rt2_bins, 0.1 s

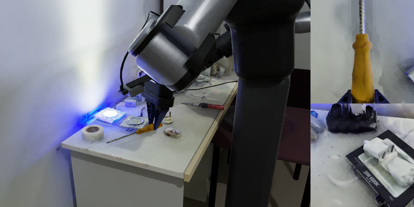R 241 -214 99, 80 14 -59, 16 -99 -1, 103. L 222 182 46, 14 16 -98, 83 -56 3, 23. Camera -98 907 444, 37 -85 -38, -92 -40 0

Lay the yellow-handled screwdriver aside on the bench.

0 128 128 128 128 128 128 0 128 128 129 128 128 128 255
